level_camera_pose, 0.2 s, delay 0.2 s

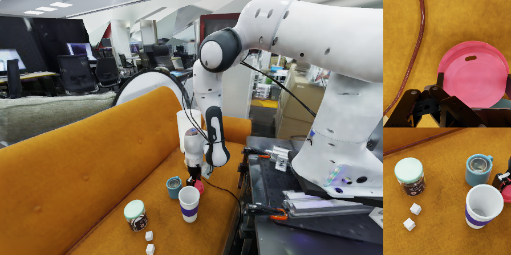R -7 677 577, 1 100 -1, -46 0 -89, 77. Camera 732, -2 48 88, 100 4 0
R498669394501600499454500411077

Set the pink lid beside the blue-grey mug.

R498673394501600499452500412065
